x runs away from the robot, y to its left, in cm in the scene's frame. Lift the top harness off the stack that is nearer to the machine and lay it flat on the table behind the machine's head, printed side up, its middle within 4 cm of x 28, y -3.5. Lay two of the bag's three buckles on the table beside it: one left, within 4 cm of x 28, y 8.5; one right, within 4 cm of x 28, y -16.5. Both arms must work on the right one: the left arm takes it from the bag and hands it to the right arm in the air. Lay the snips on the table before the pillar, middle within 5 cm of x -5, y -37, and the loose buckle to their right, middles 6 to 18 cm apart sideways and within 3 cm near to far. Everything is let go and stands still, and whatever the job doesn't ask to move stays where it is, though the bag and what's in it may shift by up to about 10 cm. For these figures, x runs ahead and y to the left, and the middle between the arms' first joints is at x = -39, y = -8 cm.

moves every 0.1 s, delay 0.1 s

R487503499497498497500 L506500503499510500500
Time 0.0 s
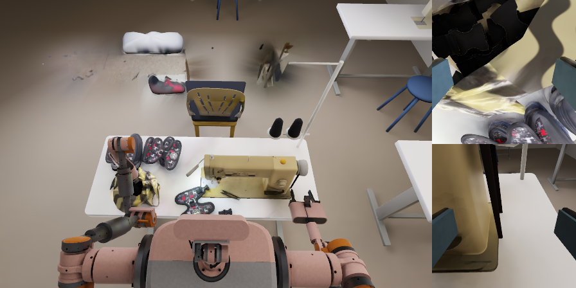C558 R601791365501535594600503498078e609771213 L394793385499600500426499568078e411773327

R475504498494497494500 L511500506499520501500
R460506497492495492491 L519500509498530501500
R450507496490493490491 L523500511497537502500e473496508
R445508495488493489491 L525500513497539503500e469495510
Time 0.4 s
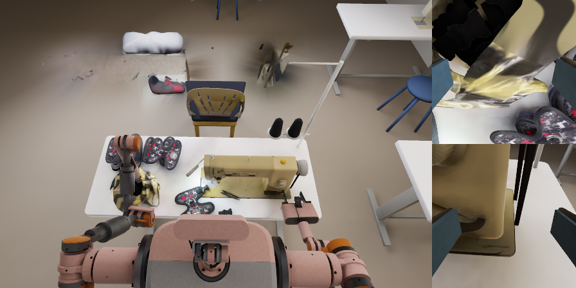C558 R592795364500543590600494502072e604773215 L399793387499600498449501586078e409773328

R444507496488493488493e445513520 L524500513498541503500
R443507497489491489492 L525499513499541504500
R442508497488491490493 L524499513500541504500
R447508499488486492491 L525499514501541504500e480488513
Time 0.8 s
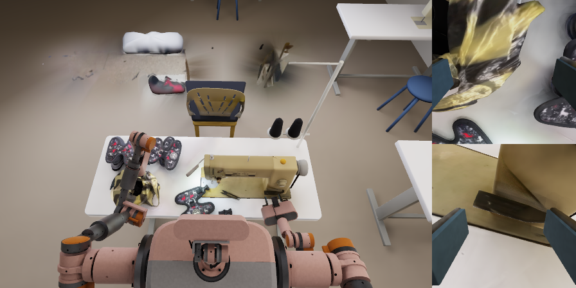C558 R568800361498560580596478518060e584779223 L411793392494600497509504600078e400770333

R452506501488482496493e506523550 L525499514501540504500e481486515
R466505504490481499493e526525555 L525499513500541505500
R476503507492479500495 L525499513500540505500
R482503507492479502494 L525502514501540504500
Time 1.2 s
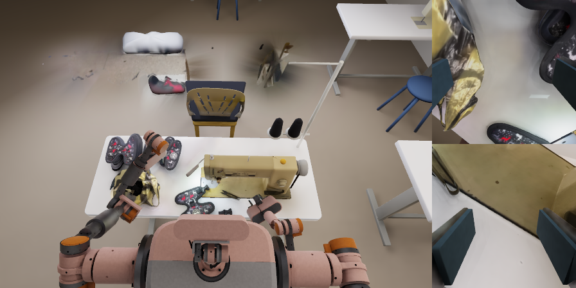C558 R546805360481575564584478550049e583787243 L424792398488599504572506569078e393763339

R483502507492480503495 L525504514502540504500
R483502508492481502494 L525508513502538504500
R482503507492480502495e515504552 L524512512502536504500
R483503507492481503494e514502550 L518511509502528503500
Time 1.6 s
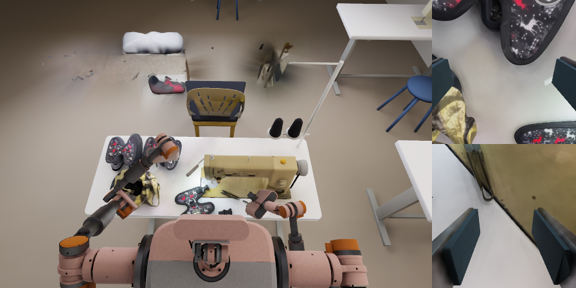C558 R538807362461581544564489576041e589791263 L435795404488598513598510516078e390758344

R485503507492482502495 L513509507502520502500
R487502506494486501500 L505505504501510501500
R491500505496490501500
R496499503498495501500
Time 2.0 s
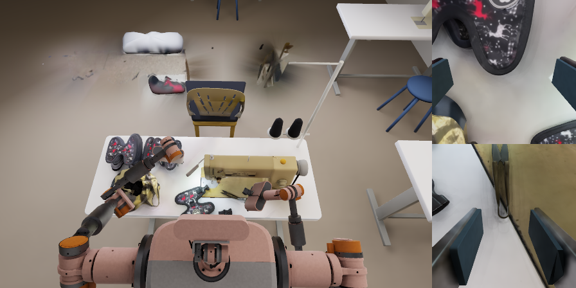C558 R532809364450583525544500590036e592791279 L440798406490598518599512491078e389756345

R500499503
R501499502
R501499501
hold
R501498501
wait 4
R494506504 L498509499500498500500
R488512507 L496519498
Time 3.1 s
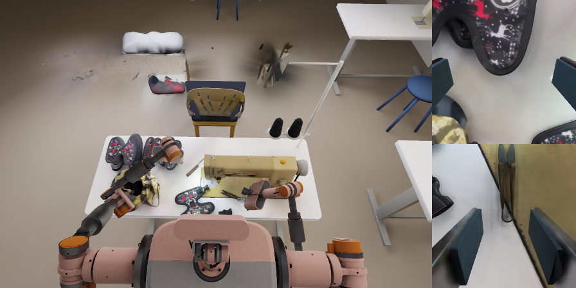C558 R531809364449583522542501591036e592791282 L439798406490598518599512492078e388757345

R487514507 L496521499500498500500
R488513506 L496519500
R492512503 L497517501
R495511501 L497516502
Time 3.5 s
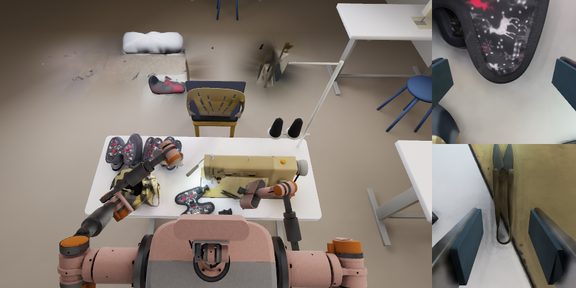C558 R526814367449583522542501591036e590791282 L438805406490598518599512494078e387759343

R498506500500500500464e506500501 L497516502
R500502499500500500464e507500502 L498515502
R501501500500500499484 L499509501500500500460
R500500501500500499486 L499503501500500500460e504503498
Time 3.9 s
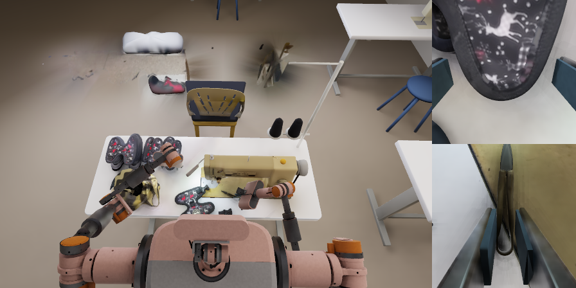C558 R525816367448583522541501591014e591791282 L437812407490598518599512494068e387761341

R500500500500500500486 L499501500500500500460e504503498
R500501500500500500486 L500500500500499500460
L500500500500500500460
hold
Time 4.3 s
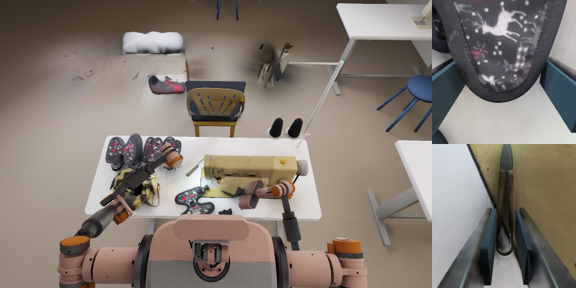C558 R525816367449583523541501591014e591791282 L437812408489598518599512494058e387762340

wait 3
R507490497 L500487500
R514479494 L500473500
R526480490 L506474505499507500490
R534485486 L510480509499514500490
R545491482 L517488515498523499490
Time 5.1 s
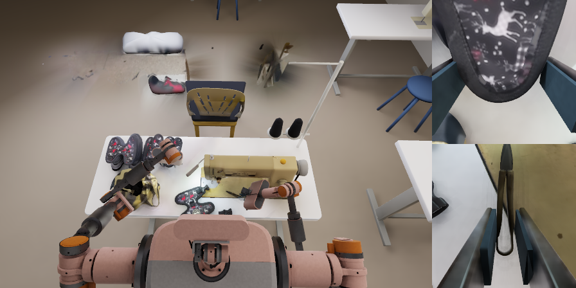C558 R532810364449583522541501591014e596791281 L438804408490598517598512487058e388758344

R551494479 L522494519497531498490
R555497481 L525496522496535498490
R556499483 L527498522496537498490
R556503486 L528501521496536498490e519479516
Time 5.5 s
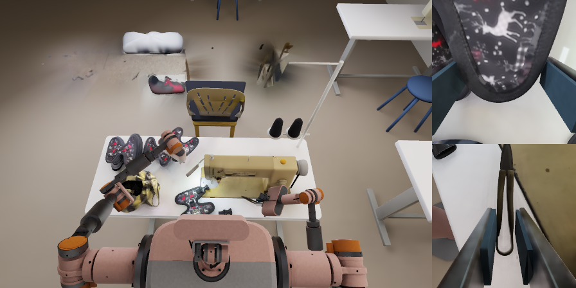C558 R553808356449583522541501591014e609790272 L448802416501599514580508440058e390749350

R556505488 L529504519496536498490e525479515
R545505491e533489479 L531508517496536498490
R535506494e526490483 L530509517496536498490
R521510496 L525510513496529499490
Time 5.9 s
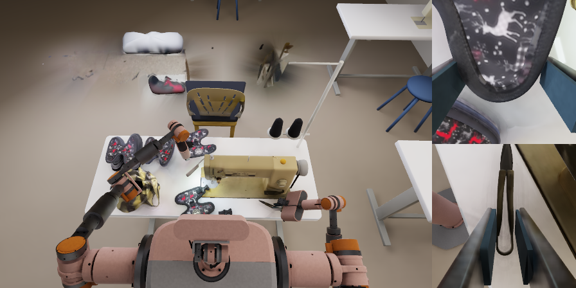C558 R573809351449583523541500591014e622786263 L460804423510599505533502406058e400740357

R510514498 L521510510497523499490
R503515499 L514521506498514499490
R501515500 L507530503499504500490
R499509500 L502527500
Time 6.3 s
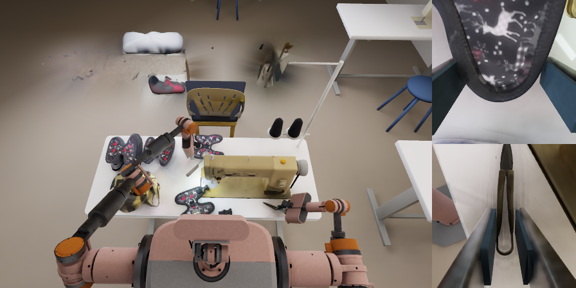C558 R578814350449583523542500591014e625785259 L467809427512599499504499400058e413731360

R499502499 L500520499
L500510499
L500503499
hold
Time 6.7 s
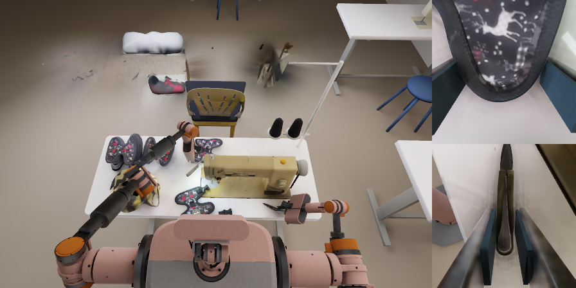C558 R578816350450583523542501591014e624785258 L468818427511599498503498400058e417732359

hold
R500500500500500500516 L501500501500500500519
R500500500500500500516 L500500501500500500519
R499500500500500500507 L501500500500500500511
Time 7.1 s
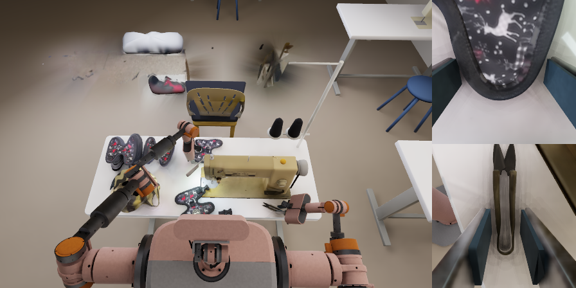C558 R578816350450583523542501591023e624785258 L468818427511599498503498400065e418732359

hold
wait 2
R507488497 L498486500
R515477494 L496472500
R508475495499503498500 L488465496501506501500
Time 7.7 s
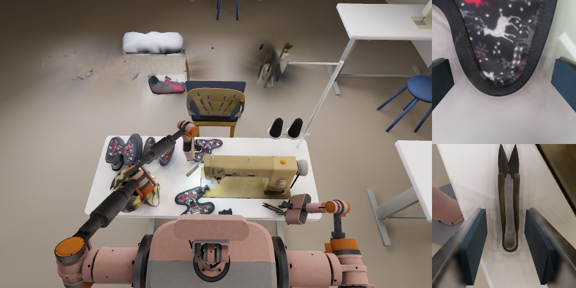C558 R579813349449583522541501591030e624785258 L468815427511599498503498400077e415732359

R497478496497506496500 L480462491501511502500
R474485498494511494511 L467466482502519503500
R457492500492516491512 L458470475503525505500
R443493501491517489514 L452473471502527505500e452516491
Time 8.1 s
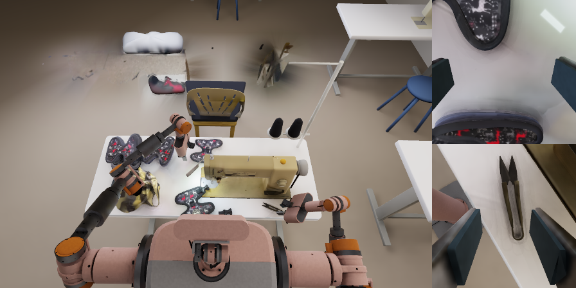C558 R574806347459589522556506583039e621786266 L457799422507600498481500402077e400733360

R437492502489519489511 L452474471502528505500e455514488
R433491502489520489513 L451481470502528503491
R433491502489520488510e427494555 L449488469502529502491
R433491501488519488513e428486550 L446494469501529501486
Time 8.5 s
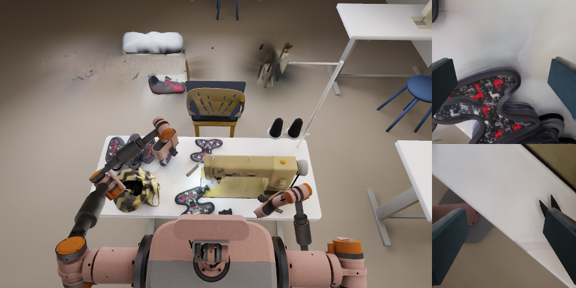C558 R553804348478596516577507563060e598790285 L440790411501600500445501416071e382737356

R434491501488519488510 L446498468500530501488e448509474
R436498499491519491508 L446499468500529501485e450508470
R438505498493518494505 L448499468500529500488
R452510497496514497500e471487508 L446503468500526500489
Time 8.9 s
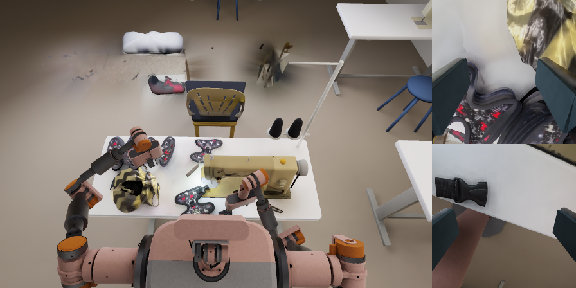C558 R523803348498600501595501530077e567783301 L415789396500600500410500456050e357739344

R466512498499510499500e491494508 L446507468500523500491
R484507500500503500500 L449513470500518501495
R496502500 L452518472500512501500
Re510499512 L463517477499508500500
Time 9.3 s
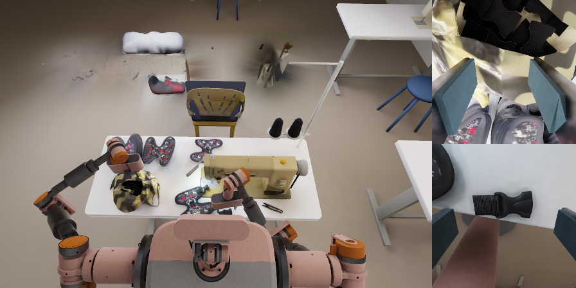C558 R512807348500600499598500518077e561780303 L396792385500600501401500485040e338736331

Re513499515 L472514483499505500500
R502500502 L485507491
L495502497
hold
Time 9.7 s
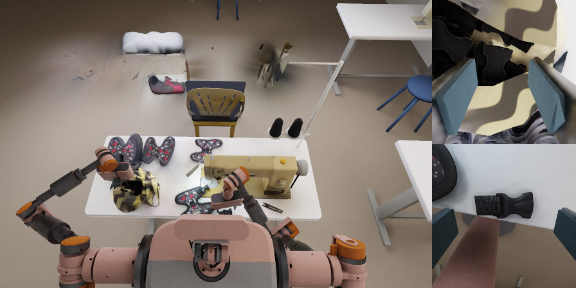C558 R511806348500600499598501519077e563780306 L384798378500600499400500494039e328734320

hold
hold
hold
hold
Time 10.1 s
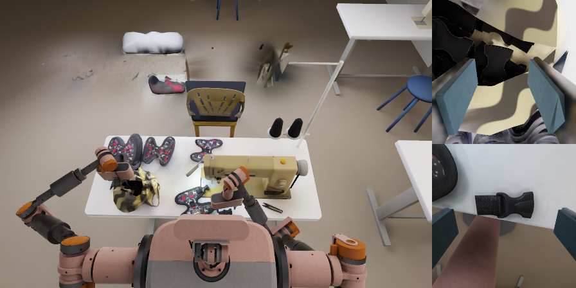C558 R511806348499600499598501519077e563780306 L384798378500600500400500494039e328734320

hold
hold
R499510499 L501508500
R499521499 L502517500500498500500
R500523499 L501517499
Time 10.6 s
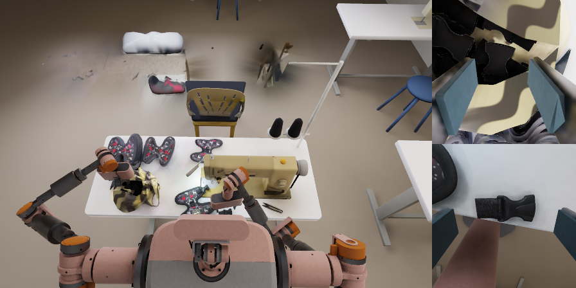C558 R511809348499600500598501519077e565780306 L385799379500600500400500493039e328734320

R501521499e516504504 L501513499
R501517499e518502508 L500510500
R502515500 L500509500
R501508500500500500460 L500505500
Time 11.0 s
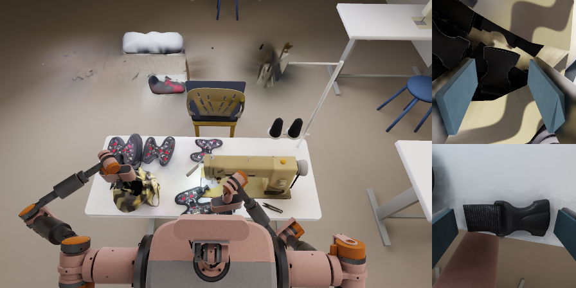C558 R511817348499600499598501519077e569782305 L385804378500600500400500492039e329737319

R500502500500500500460 L500502499
R500500500500500500460
R500500500500500500460
R500500500500500500460
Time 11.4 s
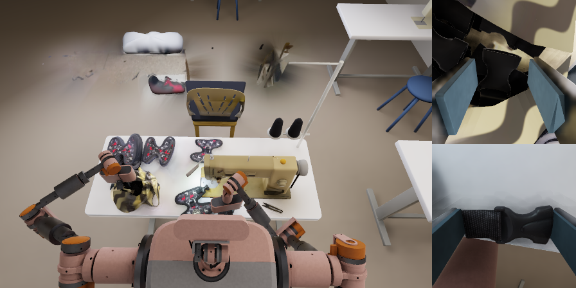C558 R511818348499600499598501519066e570782306 L385805378500600500400500492039e329737319

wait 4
R500487500 L500502500500501500500
R501475500 L500504499500502500500
R512477502 L500506499
R522483502e519498515 L499507499
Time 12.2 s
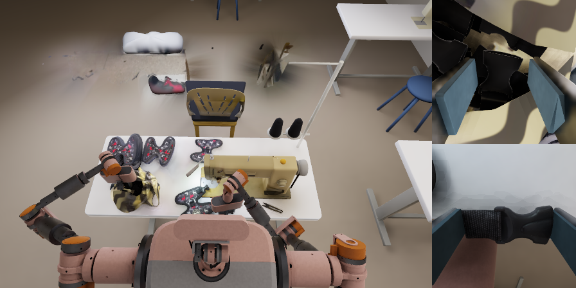C558 R512814347500600499598500519066e569781307 L385806378500600500400500493039e329737319

R539492502e536503511 L499507500
R553498504 L500506500
R560500503500502499490 L500503500
R561500503
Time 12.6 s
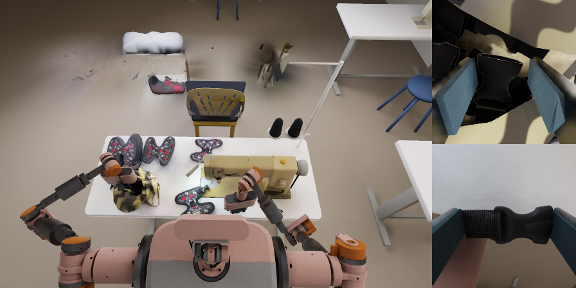C558 R526809348499600499598501519066e582782310 L385809378500600500400500493039e329738318

R562500503 L500500500500500500461
R563499503 L500500500500500500461
R563500503 L500500500500500500470
R562501504500502500490 L500500500500500500470
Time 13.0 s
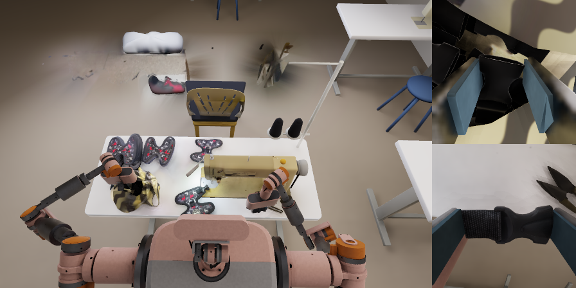C558 R555809349500600499598500518066e604784306 L385809378500600500400500493031e329738318

R562501504 L500500500500500500470
R563501504
R562502505
R560503505
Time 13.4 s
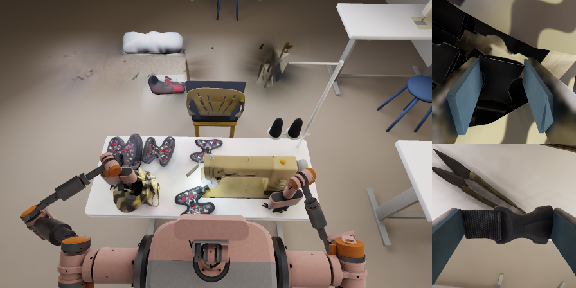C558 R580810350499600499599501517066e623782299 L385809378500600500400500493031e329738318

R548504504
R537506504
R522510503
R511514502e503502488
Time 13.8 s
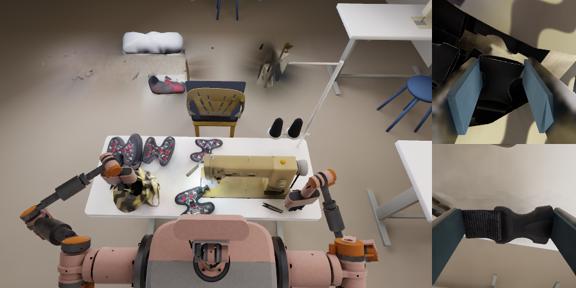C558 R598812352500600499599501517066e635778292 L385809378500600500400500493031e329738318

R506516502e499503490
R503516503
R501509501
R501502500
